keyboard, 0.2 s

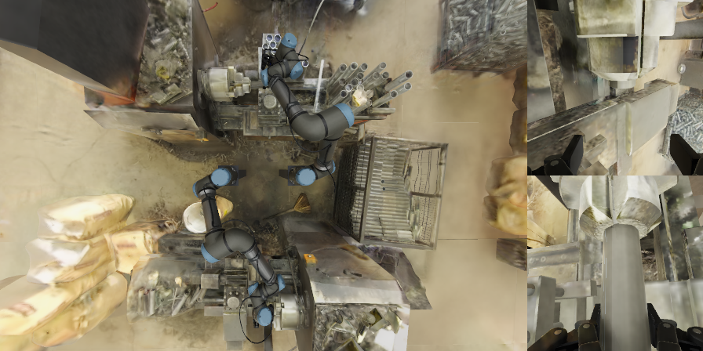R 18 1049 587, -42 88 -20, 4 24 97, 46. L -52 984 -986, -20 73 -65, -3 -67 -74, 87. Camera 2105, 1 100 -4, 100 -1 0

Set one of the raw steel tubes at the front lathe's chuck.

R> a3 r2 x39
